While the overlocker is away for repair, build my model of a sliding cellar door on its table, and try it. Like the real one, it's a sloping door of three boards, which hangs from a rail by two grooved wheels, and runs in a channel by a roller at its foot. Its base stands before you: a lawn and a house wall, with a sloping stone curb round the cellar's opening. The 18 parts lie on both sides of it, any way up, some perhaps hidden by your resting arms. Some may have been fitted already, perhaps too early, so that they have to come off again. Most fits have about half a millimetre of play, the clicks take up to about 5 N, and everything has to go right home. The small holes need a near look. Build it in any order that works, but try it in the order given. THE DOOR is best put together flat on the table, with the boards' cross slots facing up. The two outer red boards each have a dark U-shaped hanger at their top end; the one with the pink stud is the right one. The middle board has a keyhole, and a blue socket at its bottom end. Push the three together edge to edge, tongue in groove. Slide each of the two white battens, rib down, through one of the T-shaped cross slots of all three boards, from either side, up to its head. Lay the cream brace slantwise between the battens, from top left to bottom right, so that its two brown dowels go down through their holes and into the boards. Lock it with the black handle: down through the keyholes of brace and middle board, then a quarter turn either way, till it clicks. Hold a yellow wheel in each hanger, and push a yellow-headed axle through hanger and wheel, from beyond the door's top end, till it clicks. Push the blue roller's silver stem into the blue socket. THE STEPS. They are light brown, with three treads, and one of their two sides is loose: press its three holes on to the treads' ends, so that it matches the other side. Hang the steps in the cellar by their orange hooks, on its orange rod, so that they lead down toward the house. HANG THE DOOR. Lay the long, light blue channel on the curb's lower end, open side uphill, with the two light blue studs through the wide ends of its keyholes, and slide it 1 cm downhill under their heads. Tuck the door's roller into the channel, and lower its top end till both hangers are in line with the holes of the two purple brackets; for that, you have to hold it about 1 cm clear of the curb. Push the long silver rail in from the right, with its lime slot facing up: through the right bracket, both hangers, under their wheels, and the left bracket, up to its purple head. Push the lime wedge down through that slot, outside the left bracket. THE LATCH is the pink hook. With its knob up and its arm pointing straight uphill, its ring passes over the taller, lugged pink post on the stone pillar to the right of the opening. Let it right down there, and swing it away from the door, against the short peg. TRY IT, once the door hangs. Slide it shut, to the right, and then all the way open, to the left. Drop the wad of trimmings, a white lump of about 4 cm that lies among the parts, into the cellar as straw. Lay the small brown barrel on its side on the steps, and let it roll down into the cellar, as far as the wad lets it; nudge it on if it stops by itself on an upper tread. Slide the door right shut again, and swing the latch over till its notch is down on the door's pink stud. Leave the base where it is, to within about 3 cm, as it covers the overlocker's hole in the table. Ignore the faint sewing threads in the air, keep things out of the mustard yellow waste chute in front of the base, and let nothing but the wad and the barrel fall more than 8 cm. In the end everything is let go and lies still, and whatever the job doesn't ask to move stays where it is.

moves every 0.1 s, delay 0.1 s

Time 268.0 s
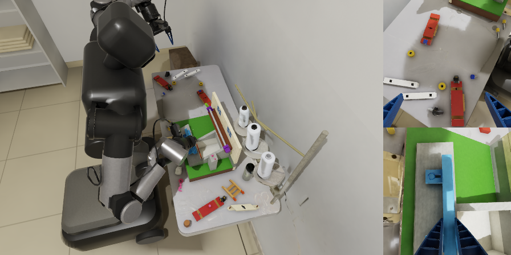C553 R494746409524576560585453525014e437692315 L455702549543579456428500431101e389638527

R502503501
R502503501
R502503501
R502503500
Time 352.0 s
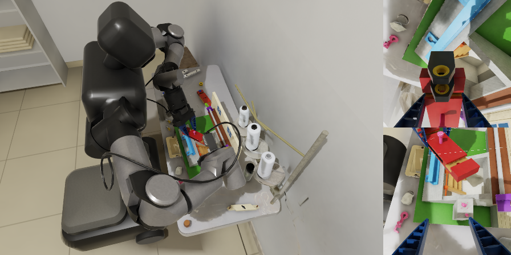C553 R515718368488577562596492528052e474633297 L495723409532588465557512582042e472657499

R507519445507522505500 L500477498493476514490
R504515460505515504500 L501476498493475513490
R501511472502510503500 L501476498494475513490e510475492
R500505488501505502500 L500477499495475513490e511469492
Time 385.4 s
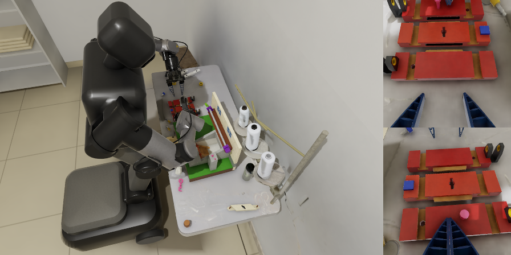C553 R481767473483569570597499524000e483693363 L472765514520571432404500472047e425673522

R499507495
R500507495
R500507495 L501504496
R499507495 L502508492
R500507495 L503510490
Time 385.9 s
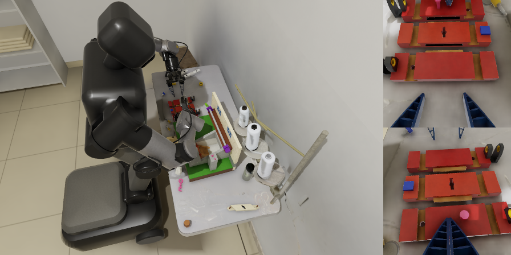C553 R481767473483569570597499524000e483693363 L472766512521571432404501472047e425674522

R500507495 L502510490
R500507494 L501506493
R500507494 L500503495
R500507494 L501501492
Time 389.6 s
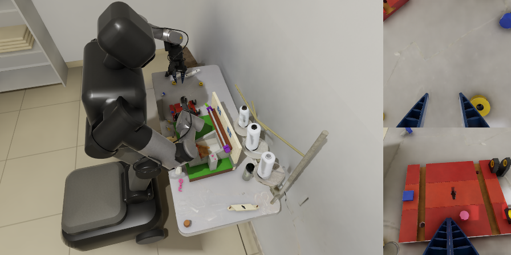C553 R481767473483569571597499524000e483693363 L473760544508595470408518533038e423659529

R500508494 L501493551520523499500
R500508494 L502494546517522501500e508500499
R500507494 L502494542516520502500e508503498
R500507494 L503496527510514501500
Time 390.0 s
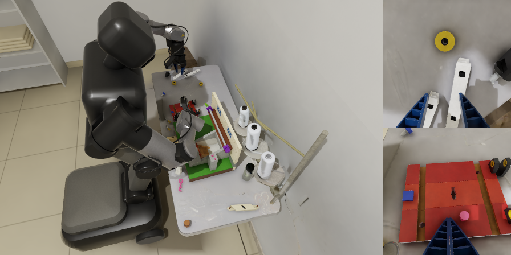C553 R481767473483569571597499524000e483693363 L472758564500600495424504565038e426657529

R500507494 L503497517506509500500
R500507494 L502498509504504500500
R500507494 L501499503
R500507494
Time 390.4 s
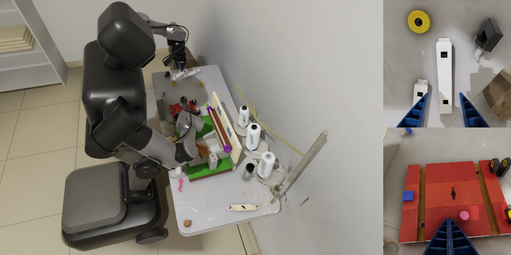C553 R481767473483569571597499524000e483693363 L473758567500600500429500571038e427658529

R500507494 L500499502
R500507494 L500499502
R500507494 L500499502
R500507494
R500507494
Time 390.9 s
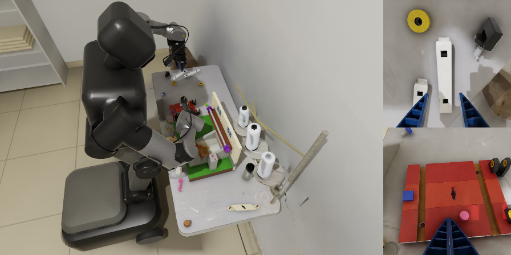C553 R481767473483569571597499524000e483693363 L473758568500600500429500571038e427658528

R500507494
R500508494 L501508502
R500508494 L501515502
R500507494 L501513499
R500507493 L501510499
R500507493 L501510500
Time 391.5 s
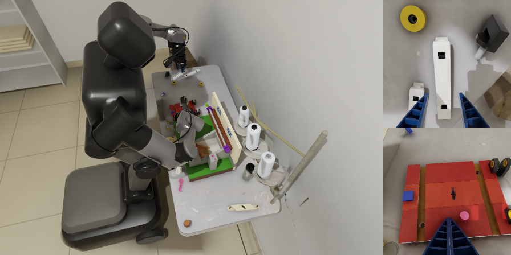C553 R481767473483569571597499524000e483693363 L473762569500600501429500571038e430661527

R500507494 L500511499
R500508494 L500509499
R500508493 L500507498
R500508493 L501506499
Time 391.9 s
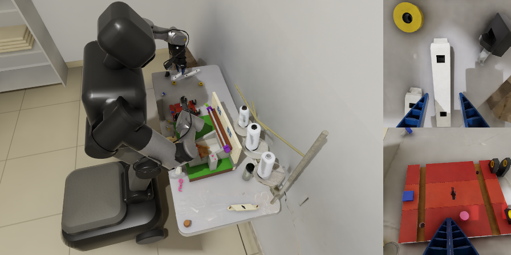C553 R481767473483569571597499524000e483693363 L473765569500600501429500571038e432664525

R500508494 L501506499
R500508494 L501506499
R500508493 L500506499
R500508493 L500503499500499500463
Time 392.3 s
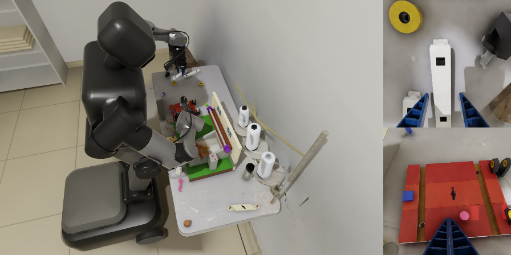C553 R481767473483569571597499524000e483693363 L473768569500600501429500571038e433665525

R500507493 L500501499500499500463
R500507493 L500501499500500500478
R500508493 L499501500500500500481
R500508493 L499501500500500500481
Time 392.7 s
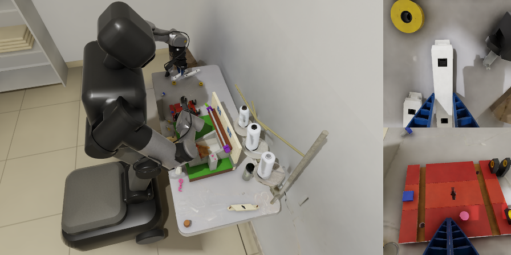C553 R481767473483569571597499524000e483693363 L474768568500600501429500570020e433666524

R500508493 L499501500500500500481
R500508493
R500509493
R500509493
R500509493
R500509493
R500508493
R500508493
R500508493
R500508493 L499496500
R500508493 L499491500
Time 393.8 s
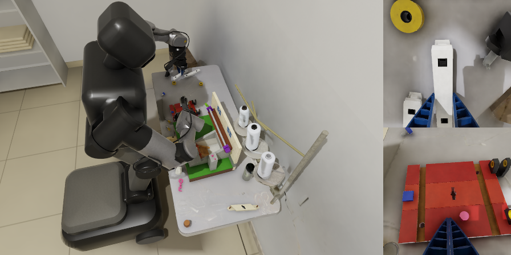C553 R481767473483569571597499524000e483693363 L474767568500600501429500570020e432664525

R500508493 L500482497500498500490
R500508493 L501476493499496500490
R500508493 L503478483499490500490
R500507493 L505483474500484500490
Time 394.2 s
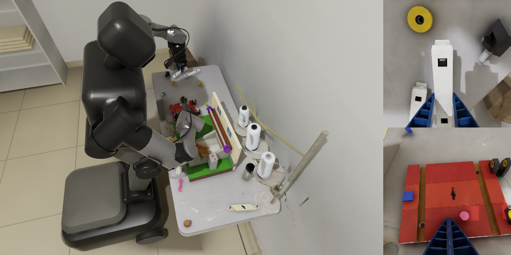C553 R481767473483569571597499524000e483693363 L474759565501600500422500562020e427659528

R500507493 L506492463500480501490
R500508493 L507498457500475501490
R500508493 L508501453500474500490
R500508493 L508501455500474500490
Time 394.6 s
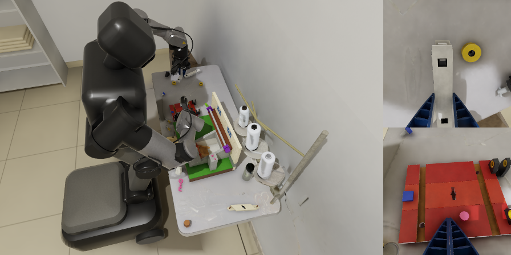C553 R481767473483569571597499524000e483693363 L477757548500600501404499528020e424654530

R500508493 L508500455500474500490
R500509493 L509500454500474500490e502511497
R500509493 L509504456499477500490e504517495
R500509493 L508509460499478499490
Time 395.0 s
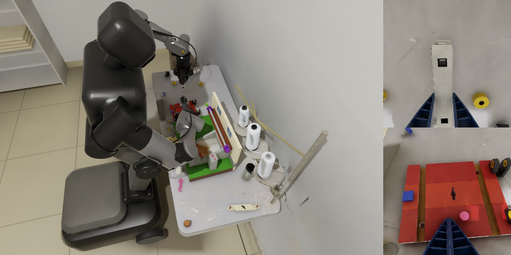C553 R481767473483569571597499524000e483693363 L480758530499600501401499488020e425657529

R500509493 L506514472500485500490
R500508493 L504519480500492500490
R500508493 L502517491500496500490
R500508493 L501513497
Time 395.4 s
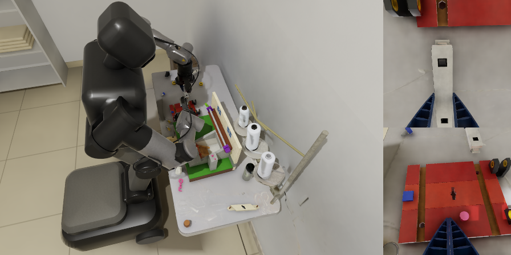C553 R481767473483569571597499524000e483693363 L482764522500600501404500472020e427663527

R500508493 L499507500
R500508493 L500503499
R500508493 L500501499
R500507493
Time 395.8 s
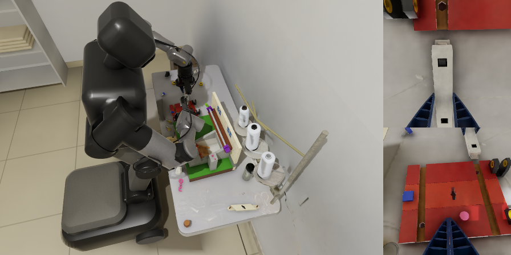C553 R481767473483569571597499524000e483693363 L482766522499600501404500472020e427664526

R500507493
R500508493
R500508493
R500508493
R500508493 L500500498
R500509493 L500500497500499499490
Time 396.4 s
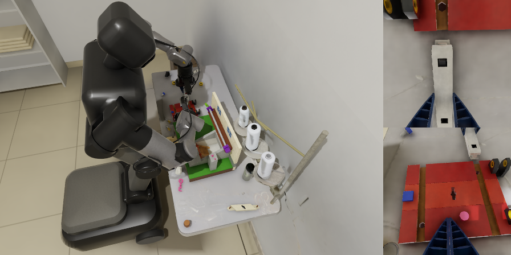C553 R481767473483569571597499524000e483693363 L482766522499600501404500472020e427664526

R500509493 L500500497
R500509493 L500500497
R500509493 L502499495
R500508493 L503499492
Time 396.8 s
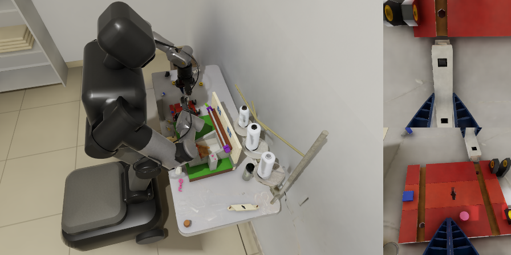C553 R481767473483569571597499524000e483693363 L482766520500600501404501471020e427665526

R500508493 L502499494
R500508493 L502499495
R500508493 L503499493
R500508493 L503499494
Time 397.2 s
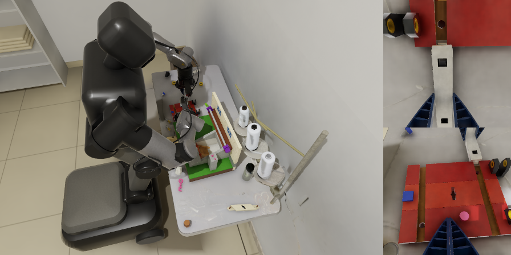C553 R481767473483569571597499524000e483693363 L483766518500600501404500471020e428665526

R500507493 L503500493
R500507493 L502500493
R500508493 L502500493
R500508493 L502499493
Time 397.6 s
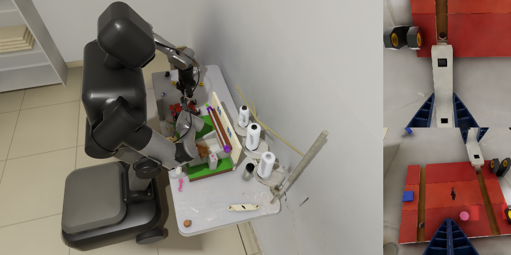C553 R481767473483569571597499524000e483693363 L484766515500600501404501471020e429666525

R500508493 L503499492
R500508493 L502500494
R500509493 L502500495
R500509493 L503499493
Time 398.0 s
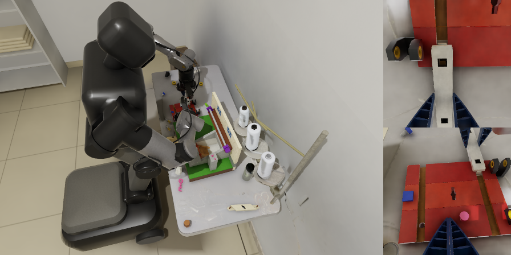C553 R481767473483569571597499524000e483693363 L485766513500600501404500471020e430667525

R500509493 L502499493
R500509493 L502500494
R500508493 L502500495
R500508493 L502499493
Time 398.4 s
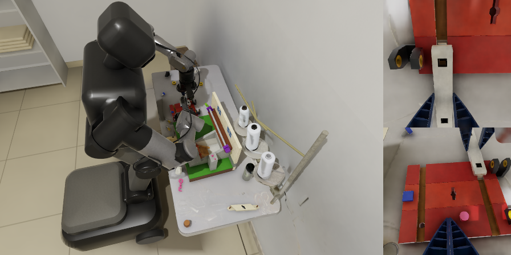C553 R481767473483569571597499524000e483693363 L485766511500600501404500471020e430667524

R500508493 L502500493
R500508493 L502500494
R500507493 L502499494
R500507493 L502500494e505496500
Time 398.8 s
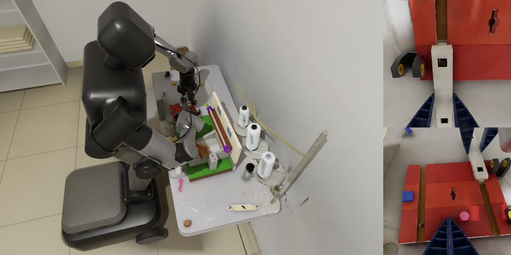C553 R481767473483569571597499524000e483693363 L486766508500600501404501471020e431668524

R500508493 L501500498e505496501
R500508493
R500508493
R500508493
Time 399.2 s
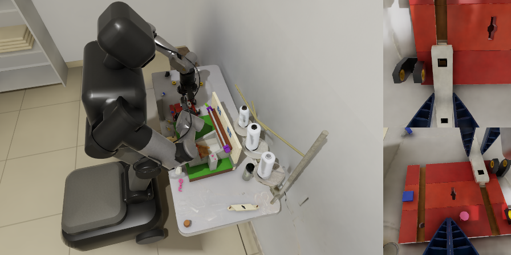C553 R481767473483569571597499524000e483693363 L486766507500600501404501472020e432667524

R500509493
R500509493
R500509493
R500509493
R500508493
R500508493 L500499500500500500514
R500508493 L500499500500500500509
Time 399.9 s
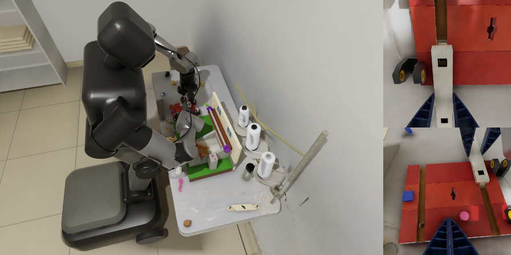C553 R481767473483568571597499524000e483693363 L486766507500600501404500471022e432667524

R500508493 L500500500500500500506
R500507493
R500507493
R500508493
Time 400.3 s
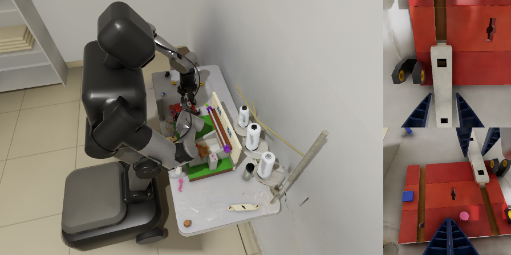C553 R481767473483569571597499524000e483693363 L486766507500600501404500471029e431667524

R500508493 L498501509493500498500
R500508493 L496502518486500496500
R500509493 L492502527485498496500
R500509493 L492502524484498495500
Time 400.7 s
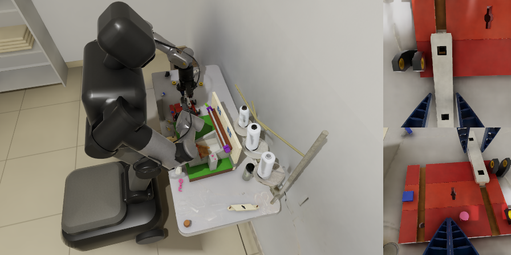C553 R481767473483569571597499524000e483693363 L485767512505599483404500473029e427665526

R500509493 L493503524484498495500
R500508493 L493503525484498496500
R500508493 L494503522483498496500
R500508493 L494503521483498496500
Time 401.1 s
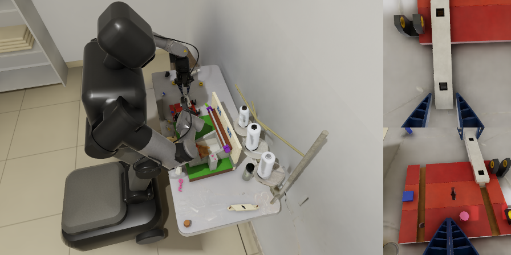C553 R481767473483568571597499524000e483693363 L482768522511591460404500473029e425667525

R500508493 L498502512491498497471
R500508493 L504500502498497499471
R500507493 L503499497499500500486
R500507493
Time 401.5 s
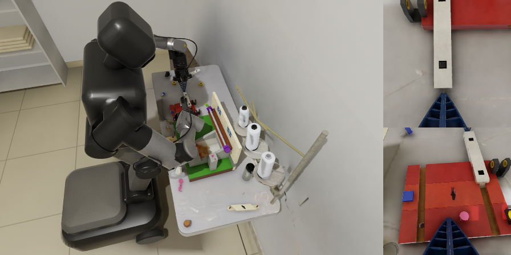C553 R481767473483569571597499524000e483693363 L481768525514587453404500471000e428671523

R500507493
R500508493
R500508493 L503501489
R500509493 L506500479
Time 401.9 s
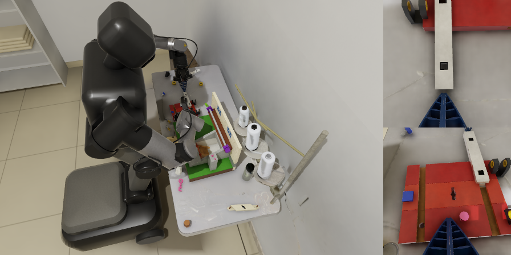C553 R481767473483569571597499524000e483693363 L482768523514587453404500471000e428671523

R500509493 L505500476
R500509493 L504500478
R500508493 L504500479
R500508493 L504500483
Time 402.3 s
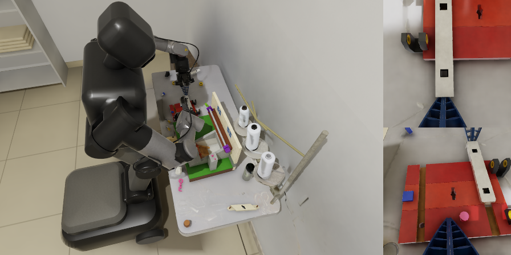C553 R481767473483568571597499524000e483693363 L485768512514587452404500471000e426671523

R500508493 L503501487
R500508493 L501501494
R500508493 L500500495
R500507493 L501500494
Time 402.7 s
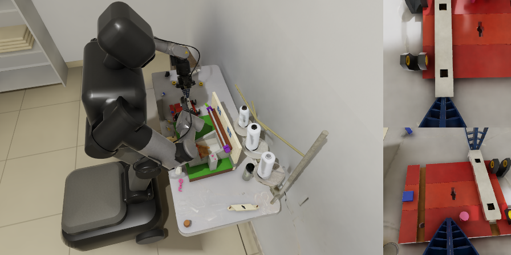C553 R481767473483568571597499524000e483693363 L486768508514587452404500472000e425671524

R500507493 L501501494
R500507493 L501501495
R500508493 L501500495
R500508493 L501500495
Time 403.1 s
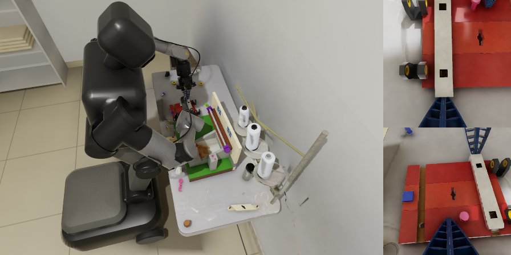C553 R481767473483569571597499524000e483693363 L487768505514587452404500472000e425671524

R500508493 L501501496
R500509493 L501500496
R500509493 L500500496
R500509493 L500500496e497504499
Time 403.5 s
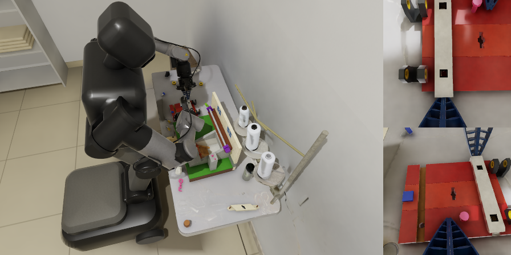C553 R481767473483569571597499524000e483693363 L487768505514587453404500472000e425671523

R500509493 L500499496
R500508493 L501499496
R500508493 L501499496
R500508493 L500500496
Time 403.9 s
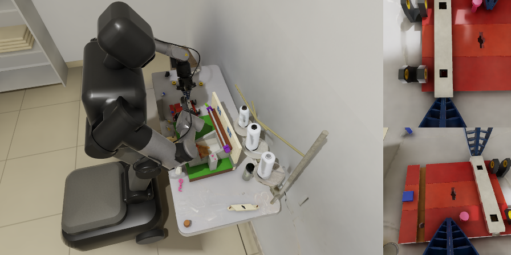C553 R481767473483568571597499524000e483693363 L487768505514587454404500472000e424672523

R500508493 L500499497
R500507493 L501499497
R500507493 L499497500
R500507493 L498495504
R500508493 L497489513500501499500
R500508493 L497484522502502498500
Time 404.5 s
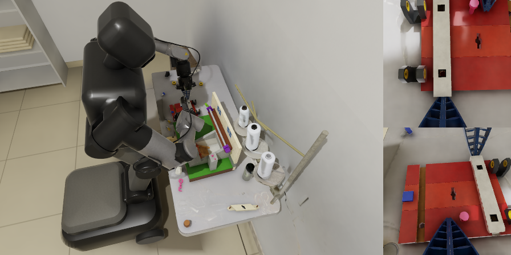C553 R481767473483569571597499524000e483693363 L487766506514587452404501473000e423670524

R500508493 L498484532507506495537
R500508493 L499485535510511493537
R500508493 L502492540513515492526
R500509493 L505496543515519490507
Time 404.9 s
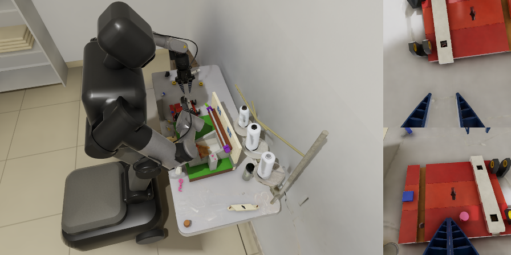C553 R481767473483569571597499524000e483693363 L486761520515591461401512490036e421665527

R500509493 L506497544517520490500
R500509493 L506498544518520491500
R500509493 L506498543517521493500
R500508493 L505498543517521494500
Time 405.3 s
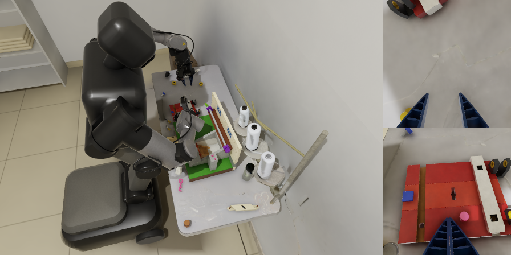C553 R481767473483568571597499524000e483693363 L488761537518596479406523526036e421663528

R500508493497500500500 L506498544518521495500e501501499
R500508493497500500500 L504498544518522496500e501503499
R500507493 L505498542517522497500
R500507493 L504499543517521499500
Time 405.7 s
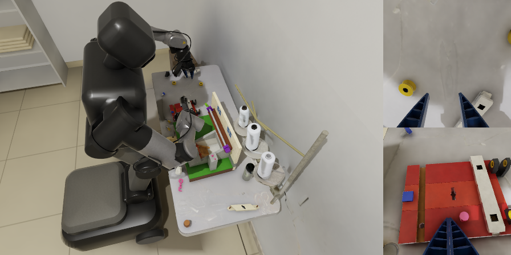C553 R481767473483569571597500524000e483693364 L490760555520598498423517562036e422663528

R500507493 L506498537516519500500
R500508493 L505499533514517500500
R500508493 L503499524510512500500
R500508493 L501499517507506501500
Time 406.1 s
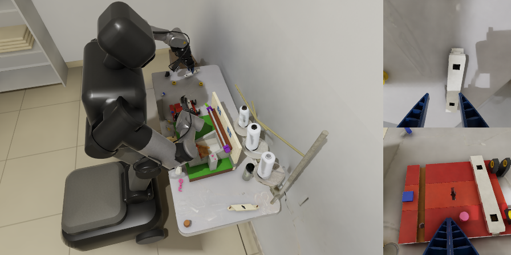C553 R481767473483569571597499524000e483693364 L492759568521597513442502582036e425663527

R500509493 L501499508503503501500
R500509493 L501500503
R500509493 L500500502
R500508493
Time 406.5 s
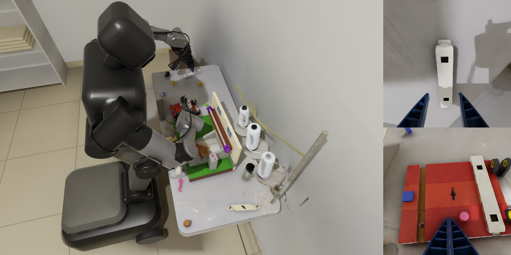C553 R481767473483569571597499524000e483693364 L492760569521597514444500583036e426663527

R500508493
R500507493
R500507493
R500507493
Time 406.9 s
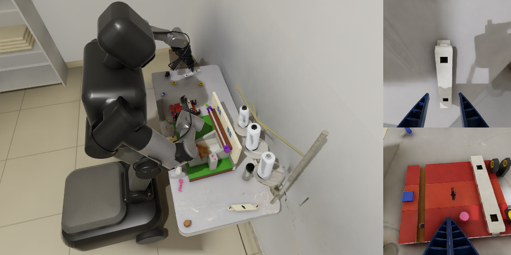C553 R481767473483569571597500524000e483693364 L492760570521597514444500583036e426664527

R500508493
R500508493 L502507502501500499500
R500508493 L504514503
R500509493 L503512502
R500509493 L503509502
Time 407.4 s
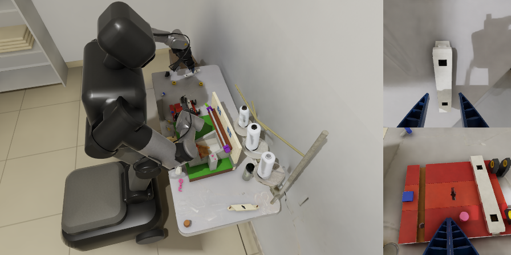C553 R481767473483569571597499524000e483693364 L493763570522597515444500583036e428666525

R500509493 L502509502
R500508493 L502509500
R500508493 L502507501
R500508493 L502506501
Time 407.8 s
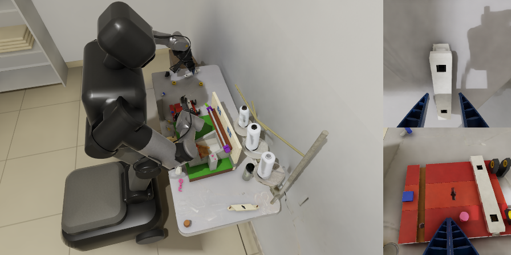C553 R481767473483569571597499524000e483693364 L494767571521597515444500583036e431669523

R500507493 L502505500
R500507493 L502505500
R500507493 L502505501
R500507493 L501505501
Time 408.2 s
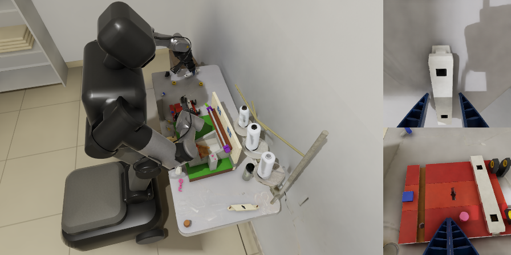C553 R481767473483569571597500524000e483693364 L494769572521597515444500583036e433670522

R500508493 L501503500500500500464
R500508493 L501501500500500500464
R500508493 L501500500500500499479
R500509493 L500500500500500500481
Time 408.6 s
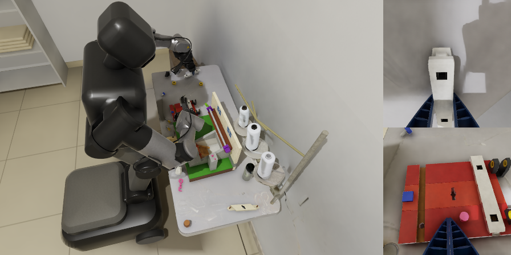C553 R481767473483569571597499524000e483693364 L495769571522596515444500583021e434671521

R500509493 L499500500500500500481
R500509493 L500500501500500500481
R500508493 L500500500
R500508493
